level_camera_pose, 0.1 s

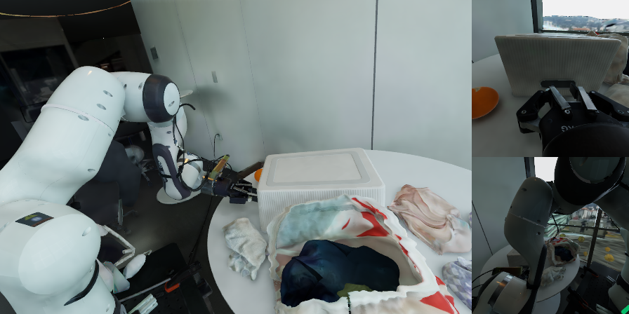R -16 499 753, 92 29 -27, -28 -1 -96, 45. Camera 556, -8 40 92, 98 20 0
R496625438592529473472499404045

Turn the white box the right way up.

R501627439593528476475499403045
